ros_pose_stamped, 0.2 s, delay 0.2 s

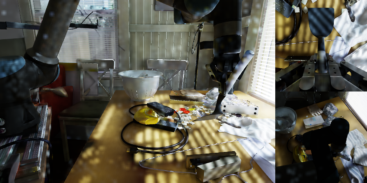R 632 -309 190, -2 -16 -99, 97 -25 2, 17. Camera 165 -668 322, 40 88 -27, 91 -41 0
pose: {position: {x: 0.6317, y: -0.3093, z: 0.1895}, orientation: {x: 0.787, y: 0.612, z: -0.057, w: 0.055}}
gripper: {position: 0.0175}

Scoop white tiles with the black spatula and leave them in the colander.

pose: {position: {x: 0.6335, y: -0.3041, z: 0.1693}, orientation: {x: 0.787, y: 0.612, z: -0.058, w: 0.054}}
gripper: {position: 0.0002}
